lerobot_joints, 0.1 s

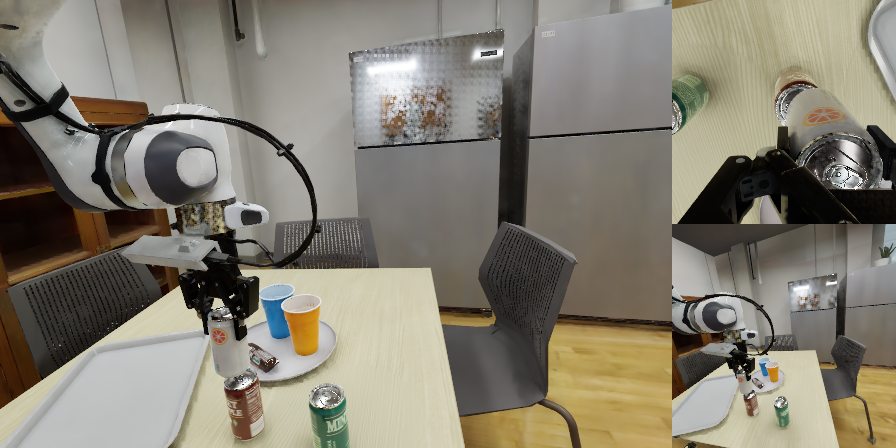R joints -9 -3 11 -151 1 147 4, 424 18 196, -1 1 -100, 9 100 1, 59. Camera -16 -327 485, 93 30 -24, 28 -96 -8
{"j1.pos": -8.8, "j2.pos": -3.1, "j3.pos": 10.9, "j4.pos": -151.0, "j5.pos": 1.3, "j6.pos": 147.0, "j7.pos": 4.5, "grip.pos": 68}

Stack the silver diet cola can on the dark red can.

{"j1.pos": -9.0, "j2.pos": -3.1, "j3.pos": 10.6, "j4.pos": -151.3, "j5.pos": 0.4, "j6.pos": 147.7, "j7.pos": 4.7, "grip.pos": 22}
